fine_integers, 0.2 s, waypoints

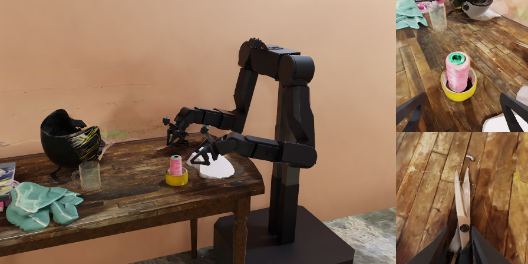R 475 -110 49, 57 15 -81, 25 -97 1, 29. L 462 217 120, 77 -46 -45, -50 -86 3, 98. Camera 983 1690 794, -32 -88 -34, -94 34 0
47519,-11013,4929,-28930,-3782,-9480,2934,46182,21732,12017,23710,-6192,14472,9834

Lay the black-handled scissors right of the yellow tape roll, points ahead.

47964,-10536,6004,-28675,-3867,-9849,0,46094,22188,12687,23751,-6276,14666,10000
